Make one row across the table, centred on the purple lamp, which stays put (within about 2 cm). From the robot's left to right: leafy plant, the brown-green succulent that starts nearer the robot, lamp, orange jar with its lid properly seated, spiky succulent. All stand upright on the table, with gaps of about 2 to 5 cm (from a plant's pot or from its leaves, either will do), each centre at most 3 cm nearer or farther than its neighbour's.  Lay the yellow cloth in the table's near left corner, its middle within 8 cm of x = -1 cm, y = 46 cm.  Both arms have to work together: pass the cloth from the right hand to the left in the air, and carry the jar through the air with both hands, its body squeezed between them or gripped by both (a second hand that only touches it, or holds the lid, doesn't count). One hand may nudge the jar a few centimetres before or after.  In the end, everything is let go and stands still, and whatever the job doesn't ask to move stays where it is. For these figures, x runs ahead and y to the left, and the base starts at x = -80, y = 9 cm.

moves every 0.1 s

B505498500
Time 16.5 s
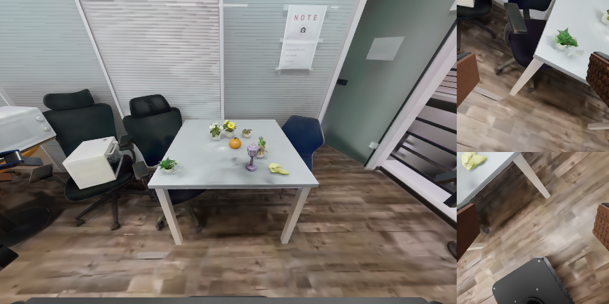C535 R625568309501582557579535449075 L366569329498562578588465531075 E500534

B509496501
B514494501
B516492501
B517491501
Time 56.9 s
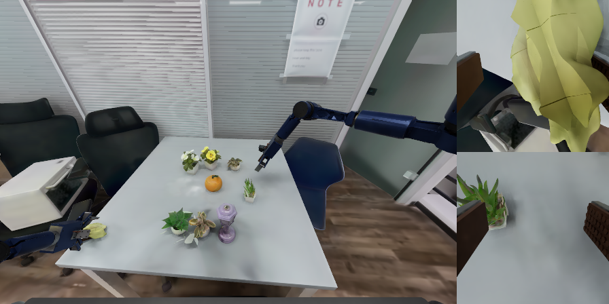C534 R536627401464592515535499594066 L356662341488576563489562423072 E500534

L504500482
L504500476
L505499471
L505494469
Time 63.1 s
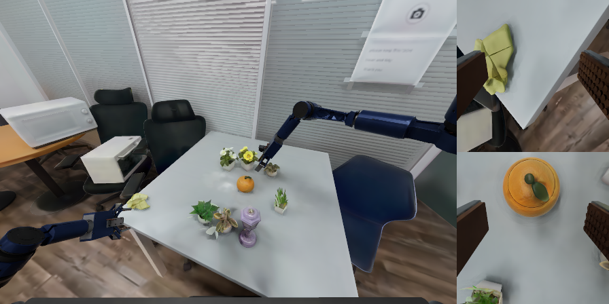C534 R536626407464592515536499593066 L396652355510576564513563423066 E500534

L554490543498498487500
L555489543496499487500
L554488543496500488500
L554486542496499488500
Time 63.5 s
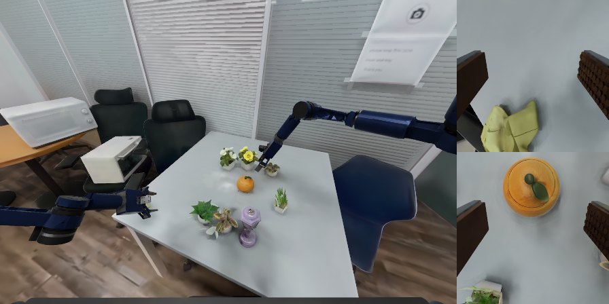C534 R536626407464592515536499593066 L418649373522577559526554420066 E500534

L554487541495499488500
L555487541494500488500
L555488539493500488500
L557491536493500489500
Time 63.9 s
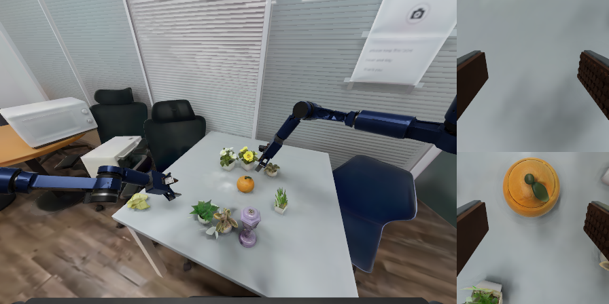C534 R536626407464592515536499593066 L441645390536578551535540415066 E500534

L559494534492501489500
R502510501500499501500 L562499528491502488500
R505521501500497501500 L563503524490502488500
R509540501500496501500 L563511516490503489500
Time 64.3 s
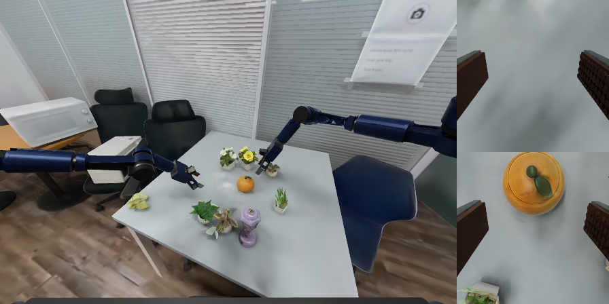C534 R537633406462592513532500595066 L467646402550577539538521410066 E500534

R511554501500495502500 L563516509490503489500
R510560499500496503500 L561523502491503490500
R507561499500497503500 L559528498492504491500
R502546499 L556528498493503493500
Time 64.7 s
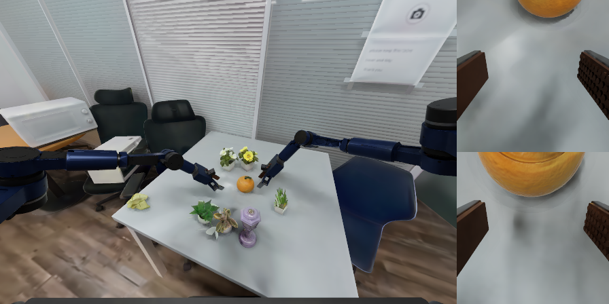C534 R540657407458590512527500596066 L493655405563573527534504406066 E500534

R497531499 L552526503495501495500
R496514499 L539518503498502498500
R498504499 L527509504
L514503502
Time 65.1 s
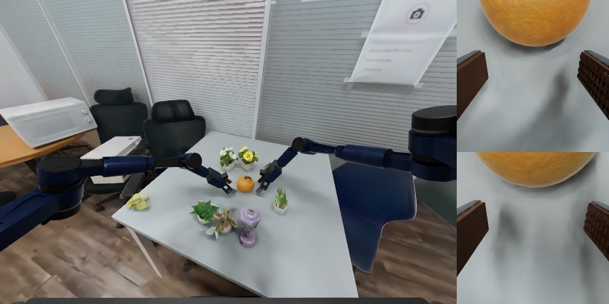C534 R540663407458590511527501596066 L507662406566572523533500406066 E500534

L505500499
L500500500
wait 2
R496504500 L505504501
R491508501 L510509502
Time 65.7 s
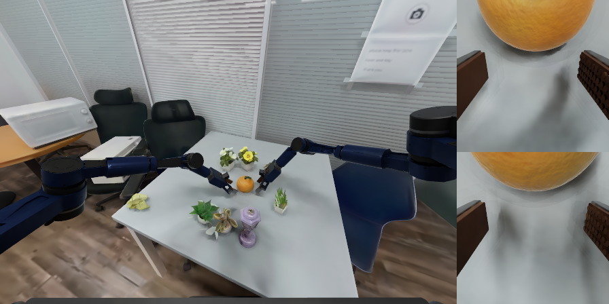C534 R538663407458590511527500596066 L509663407566572524533501406066 E500534

R487507502 L514508502
R484505503 L516505503
R487503502 L513502502
R490501501 L509501501
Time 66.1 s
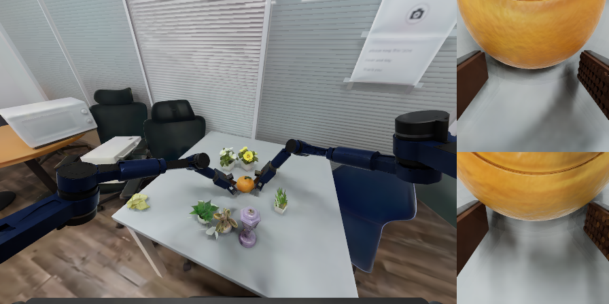C534 R533666408458590511527500596066 L514665408566572523533500406066 E500534

R494500501500500500495 L505500501500500500495
R497500500500500500495 L503500501500500500495
R499499500500500500495 L501500500500500500495
R500500500500500500494 L501500500500500500507
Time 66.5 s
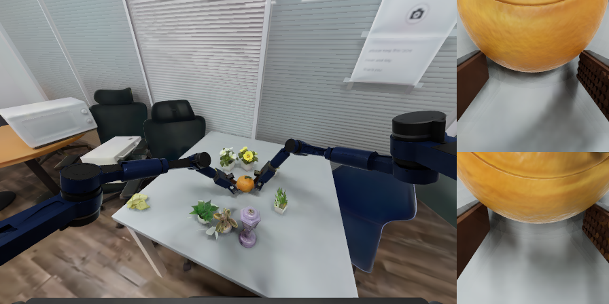C534 R533666409459590511527500596064 L514665409565572524534500406065 E500534

R499500500500500500495
R499499500500500500495
R500499500500500500507
hold
